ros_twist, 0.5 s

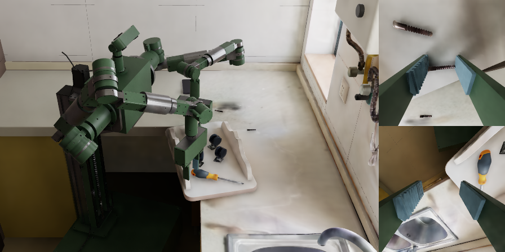R 385 -248 168, 0 0 -100, 21 98 0, 59. L 256 200 38, 0 0 -100, -100 0 0, 42. Camera 775 -1443 1226, -26 78 -56, 95 31 0

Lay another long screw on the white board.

right_twist: {linear: {x: 0.000, y: 0.000, z: 0.000}, angular: {x: 0.00, y: 0.00, z: 0.00}}
right_gripper: {position: 0.059}
left_twist: {linear: {x: -0.002, y: 0.000, z: -0.002}, angular: {x: -0.01, y: 0.01, z: 0.00}}
left_gripper: {position: 0.059}
